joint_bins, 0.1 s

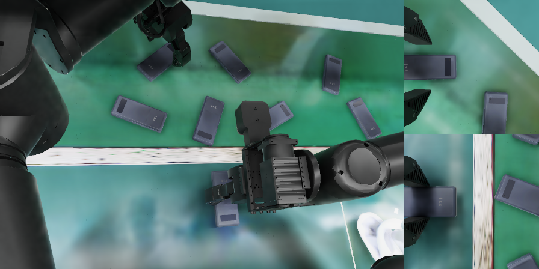R joints -69 -39 98 -134 -147 -11 -86, 238 -46 40, 0 0 -100, 0 -100 0, 47. L joints -82 17 -79 -62 58 78 -19, 571 62 49, 14 -16 -98, -76 -65 0, 71. Camera 145 195 702, 31 -28 -91, -8 -96 27

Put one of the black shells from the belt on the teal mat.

128 128 128 128 127 128 128 80 128 128 128 128 128 128 128 166
